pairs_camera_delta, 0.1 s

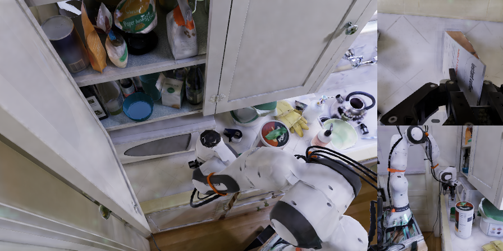R 62 181 1248, -3 40 92, -96 25 -14, 18. Camera 1314, 0 -45 -89

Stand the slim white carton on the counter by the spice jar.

position x=+47 y=-10 z=-8 rotation rx=-0.4 ry=+1.4 rz=+1.5 grip=-18
